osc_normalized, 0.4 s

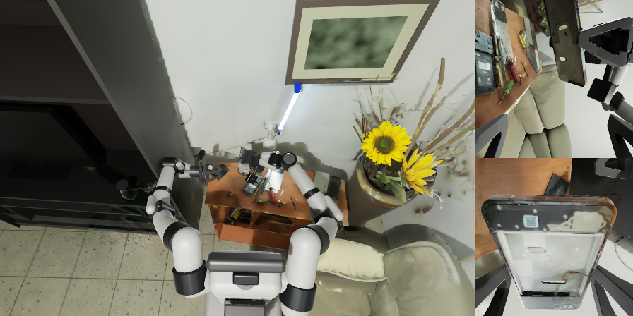R 538 -1 182, 32 56 -77, 11 78 61, 69. L 492 125 169, 1 -100 -9, -17 -9 98, 88. Camera -126 7 1279, 53 2 -85, 2 -100 -2

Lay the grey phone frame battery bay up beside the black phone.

[0.018, 0.090, -0.279, -0.523, 0.033, -0.315, -0.29, 0.018, 0.134, -0.010, 0.260, -0.070, -0.074, -0.99]
